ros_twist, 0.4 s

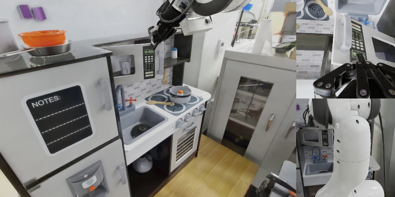R 664 43 348, 64 4 -77, -6 100 1, 0. Camera 238 455 458, 65 -58 -49, -68 -74 -3

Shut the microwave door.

twist: {linear: {x: 0.079, y: -0.024, z: -0.002}, angular: {x: 0.00, y: -0.06, z: -0.03}}
gripper: {position: 0.000}
